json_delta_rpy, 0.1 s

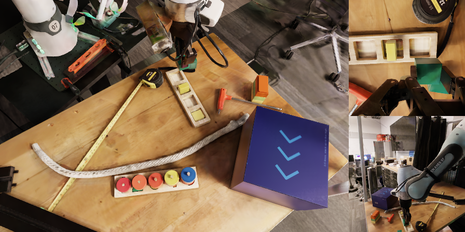R 484 164 83, 1 -1 -100, -88 47 -1, 33. Camera 765 -190 602, -30 34 -89, 75 66 0

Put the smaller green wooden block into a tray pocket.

{"arm": {"position": {"x": 0.4, "y": -3.3, "z": -4.6}, "rotation": {"roll": 0.1, "pitch": 0.0, "yaw": 0.7}, "grip": 0.00}}
